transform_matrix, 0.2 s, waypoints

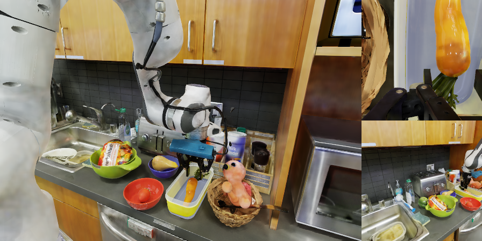R 493 -89 70, 6 2 -100, -20 98 0, 48. Camera -78 -382 502, 80 51 -32, 54 -84 2
matrix: -0.978 -0.200 0.063 0.493 -0.199 0.980 0.017 -0.089 -0.065 0.005 -0.998 0.070; gripper: 0.048

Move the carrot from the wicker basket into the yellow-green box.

matrix: -0.976 -0.212 0.046 0.468 -0.212 0.977 0.007 -0.086 -0.046 -0.003 -0.999 0.160
